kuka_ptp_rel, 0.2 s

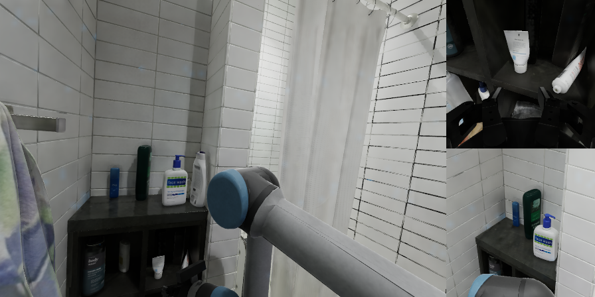R joints -161 -15 107 -245 -97 3, 592 316 46, 88 18 -45, 20 -98 0, 47. Camera 24 518 591, 85 -53 -8, -52 -85 9

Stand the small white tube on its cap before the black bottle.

PTP_REL {A1 0.01, A2 -0.02, A3 0.19, A4 -0.18, A5 -0.01, A6 0.01}
GRIP(46.8)
